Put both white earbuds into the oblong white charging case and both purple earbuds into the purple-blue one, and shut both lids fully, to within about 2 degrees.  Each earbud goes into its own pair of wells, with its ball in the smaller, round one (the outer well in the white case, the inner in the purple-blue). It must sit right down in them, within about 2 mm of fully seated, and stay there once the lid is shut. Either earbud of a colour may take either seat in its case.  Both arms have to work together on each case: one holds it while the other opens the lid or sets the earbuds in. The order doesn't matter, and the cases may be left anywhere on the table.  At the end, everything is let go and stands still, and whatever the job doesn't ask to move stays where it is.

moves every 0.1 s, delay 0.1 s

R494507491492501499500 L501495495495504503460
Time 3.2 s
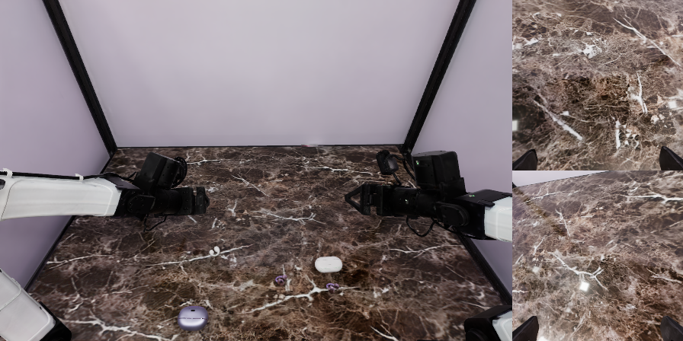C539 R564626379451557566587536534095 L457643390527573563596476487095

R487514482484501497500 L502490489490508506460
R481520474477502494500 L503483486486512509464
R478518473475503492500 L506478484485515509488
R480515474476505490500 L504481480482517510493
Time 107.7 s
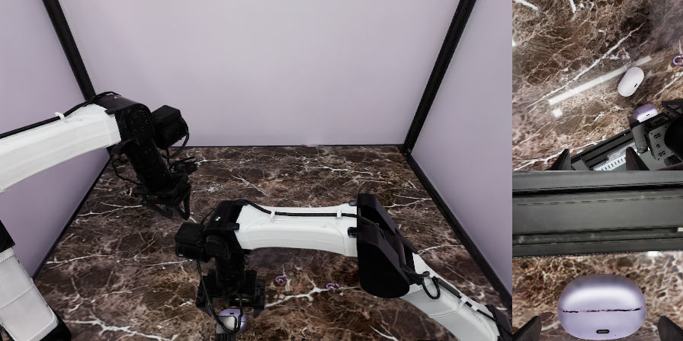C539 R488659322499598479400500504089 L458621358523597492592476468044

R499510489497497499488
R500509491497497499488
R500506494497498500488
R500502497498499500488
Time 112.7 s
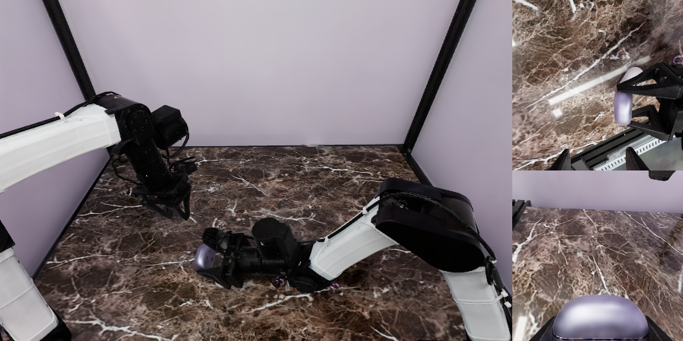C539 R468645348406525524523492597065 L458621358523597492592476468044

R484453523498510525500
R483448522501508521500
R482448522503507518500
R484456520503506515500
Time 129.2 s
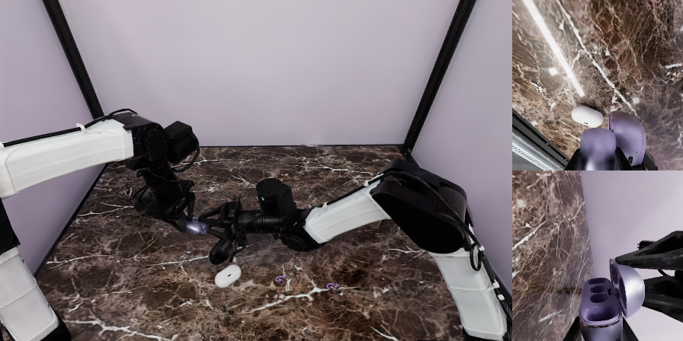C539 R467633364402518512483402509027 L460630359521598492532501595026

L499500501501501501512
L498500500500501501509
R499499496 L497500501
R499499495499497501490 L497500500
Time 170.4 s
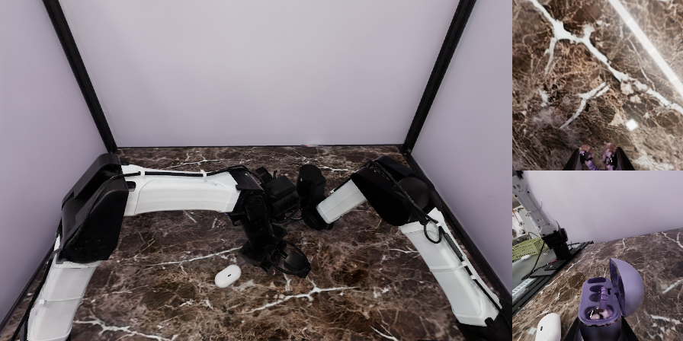C539 R489638375407496465465529589027 L509652347523597496436512424028

R478501464499492500490 L467473514527508514500
R488501479499496500490 L466474514527508515500
R497501494 L466473514527508515500
L467471515527508515500
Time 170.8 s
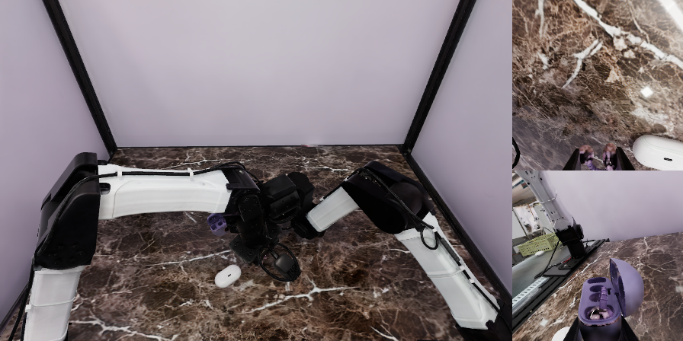C539 R483638366410496457458529586027 L502647350513598515431519431028

L467471515528508515500
L467470515528508516500
L467470516528508516500
L467469517528507516500
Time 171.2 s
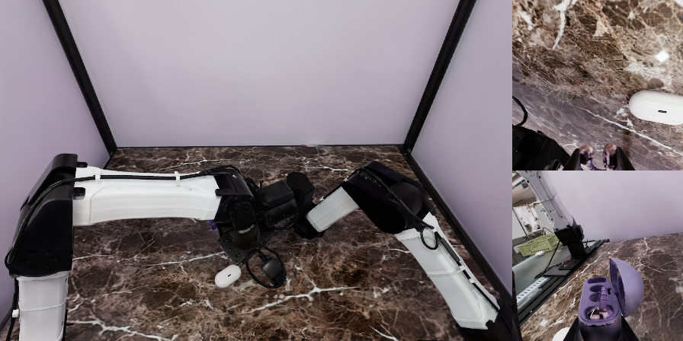C539 R483638366410496457458529586027 L495642352502593536423524441028

R500502500 L467468518528507516500
R500503500 L467467518529507516500
R500503500 L468466517529507516500
R500503500 L470465517530506516500
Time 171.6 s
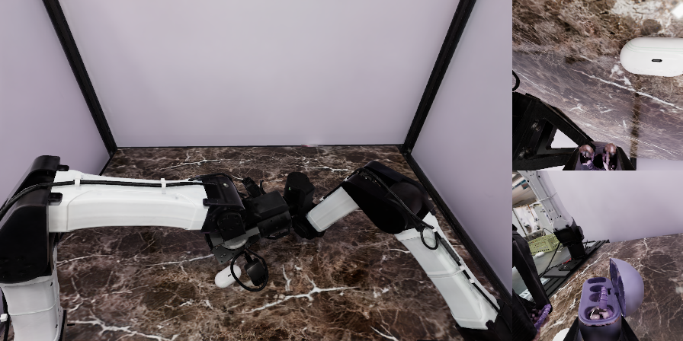C539 R483638366409495458458529586027 L485636356490580559415524453028

R500503500 L473465518530506515500
R501503499 L477466519529505513500
R501503499 L481470516524504510500
R501503499 L488477517519503507500
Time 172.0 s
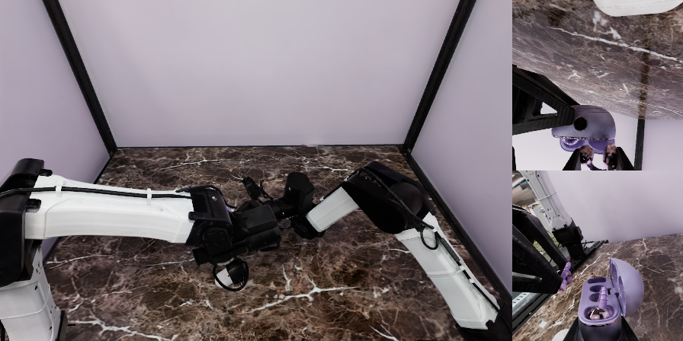C539 R483638366409496458459529586027 L477631359484564575410520463028

L493484516515502504500
L495490515512502503500
L496492513510501502500
L496492514509501501500
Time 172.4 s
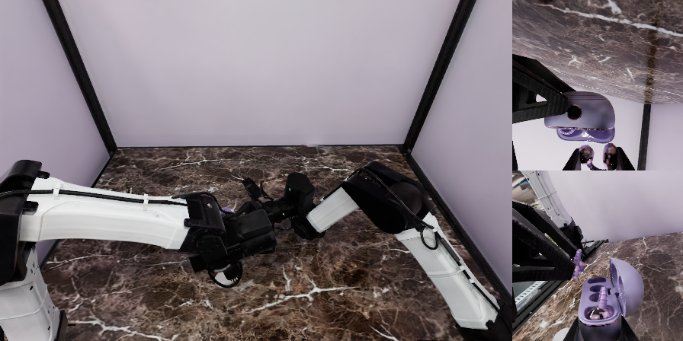C539 R483638366409496458459529586027 L476631361484558580408520467028

L495491515508500501500
L494493514508500501500
L495491513508500501500
L496490510507500501500
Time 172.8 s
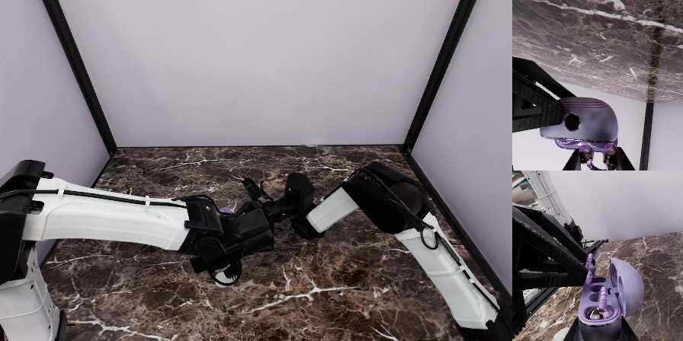C539 R483638366409496458459530586027 L476632364484556581407520468028

L496488508507499501500
L496487507506499501500
L495488506506499501500
L495488506506499501500
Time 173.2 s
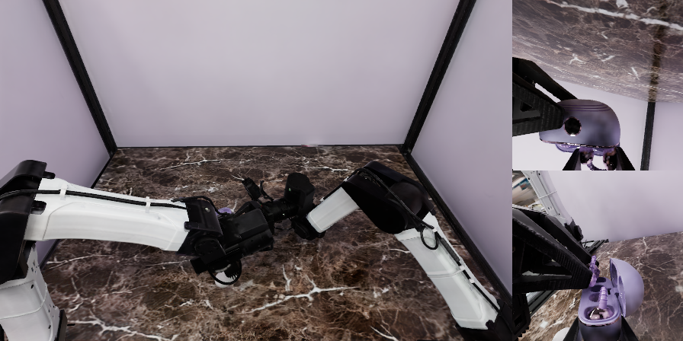C539 R483638366409496458459530586027 L476632364484556582407520468028

L495488506506499501500
L495489505505499501500
L496491504503499500500
L498494502
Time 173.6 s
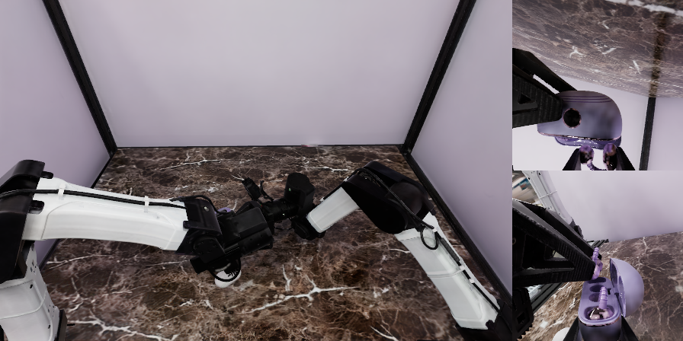C539 R483638366409496458459530586027 L475630366483552584407521468028

L499498500
hold
hold
hold
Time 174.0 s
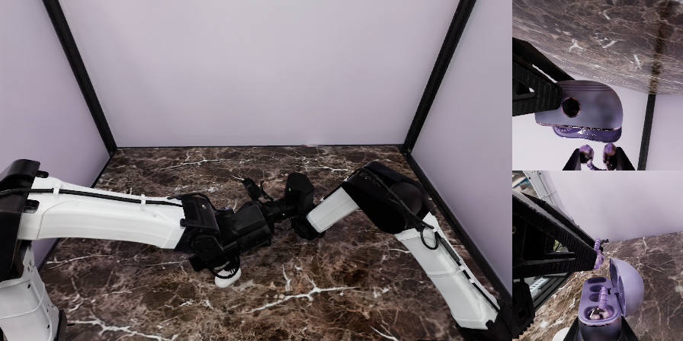C539 R483638366409496458459530586027 L475629366483551584408521468028

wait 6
L501505500499500501500
L501508500499499503500
L502511500498499504500
L502512501498499504500
L503515500498499504500
L504515500499499503500
L505512500
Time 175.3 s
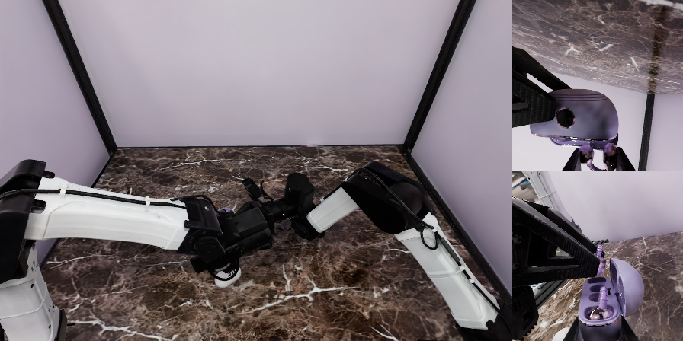C539 R483638366409496458459530586027 L475631366481552584407519468028

L504510501
L503508501
L503506501
L504506501
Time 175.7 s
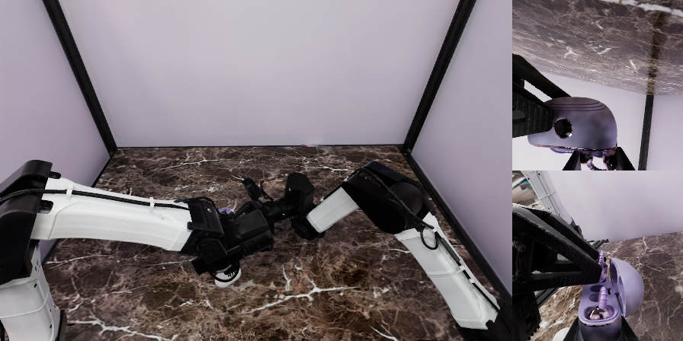C539 R483638366409496458459530586027 L475632366481552583407518467028

L504506501
L503505501
L503502501
hold
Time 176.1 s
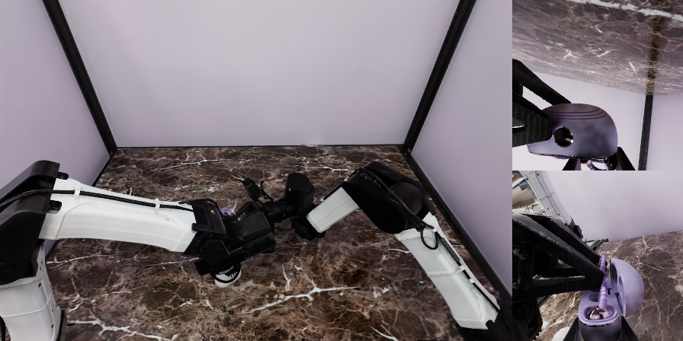C539 R483639366409496458459530586027 L475633366480551583407517467028

hold
hold
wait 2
L501498498
L501497497
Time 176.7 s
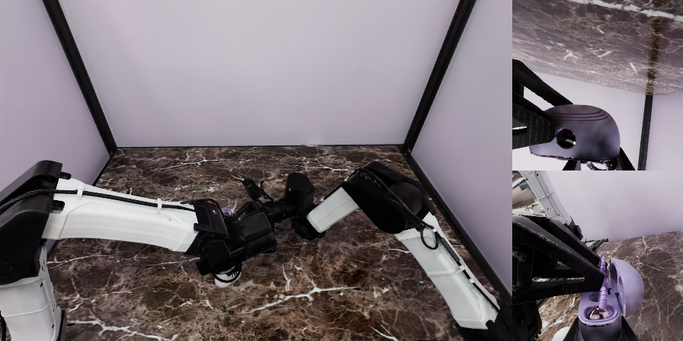C539 R483639366409496458459530586027 L475634366479551583407517467028

L501498497
L501501497
L501502497
L501502498
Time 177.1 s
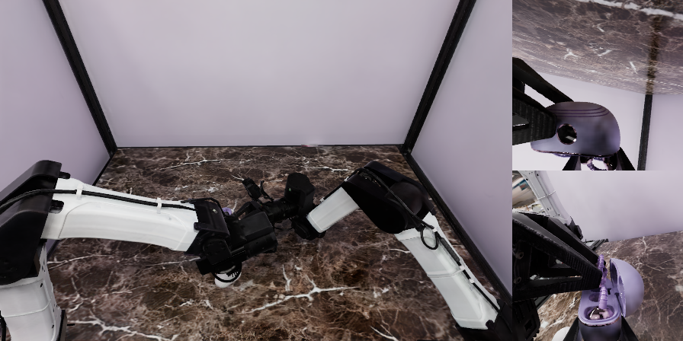C539 R483638366409496458459530586027 L475633366479551583407517466028

L501501498
L501501498
L501501498
L501501498
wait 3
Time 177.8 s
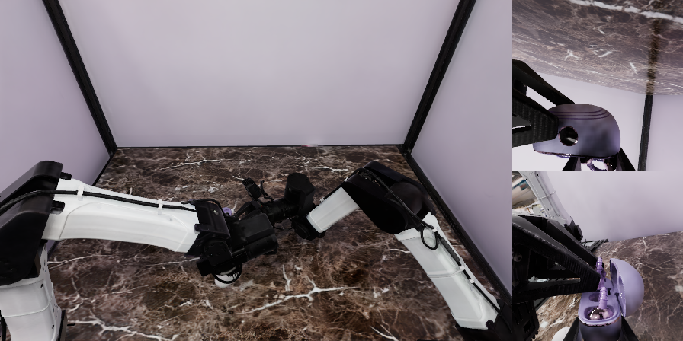C539 R483638366409496458459530586027 L476633366480551583407517467028

hold
L500500500499500500514
L500500500499500500507
L500501500
hold
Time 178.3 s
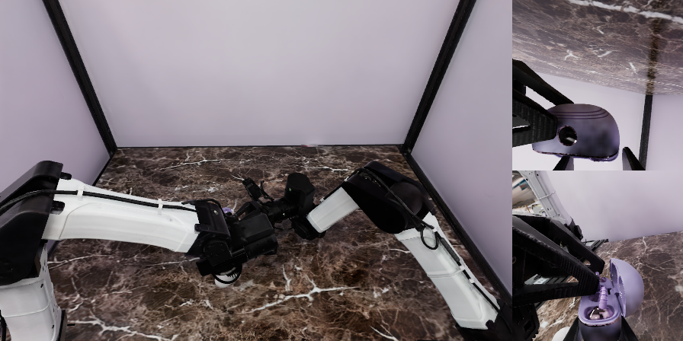C539 R483638366409496458459530586027 L476633365479551583407517467037

hold
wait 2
L500496497
L501492494
L502481485
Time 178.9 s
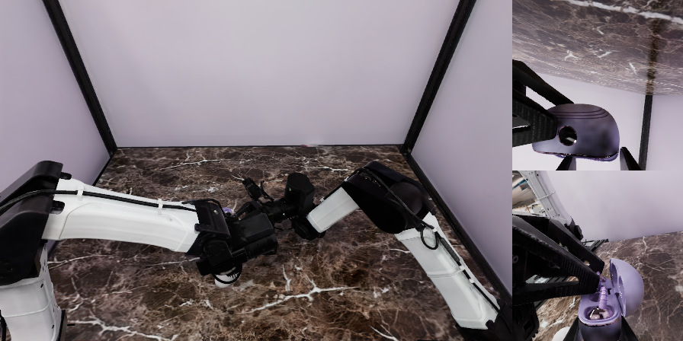C539 R483638366409496458459530586027 L476633365479552583407516466035

L502472477
L500475480
L495484488
L491492496
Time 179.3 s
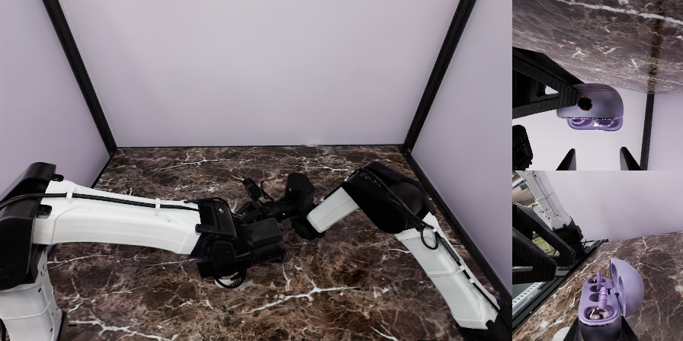C539 R483638366409496458459530586027 L479628359482553583407517468035

L491493500
L494493501
L496493502
L497493502
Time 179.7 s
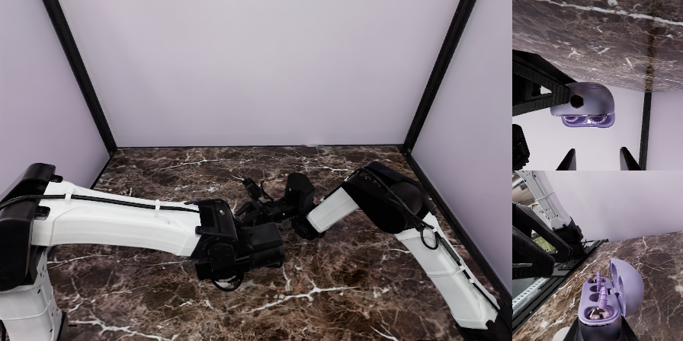C539 R483638366409496458459530586027 L477628358480553582407515467035

L498493502
L498493502
L498493502
L499495502
